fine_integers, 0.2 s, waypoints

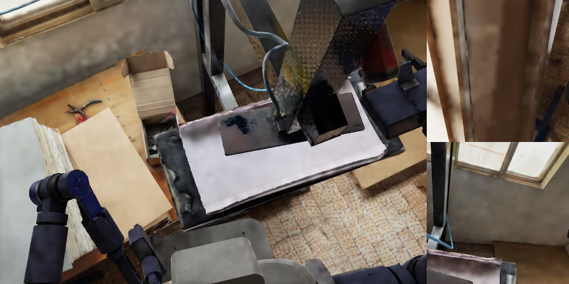R 414 -411 676, 93 1 -36, 13 -94 31, 82. L 250 216 71, 56 20 -80, -75 -28 -59, 75. Camera 122 -1 1273, 32 -7 -94, -21 -98 0
41409,-41141,67617,24090,4190,16615,8200,25035,21586,7144,-21158,14765,-4965,7501

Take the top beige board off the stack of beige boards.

41406,-41154,67606,24092,4186,16608,8200,22556,20751,7028,-21265,14840,-4850,7370
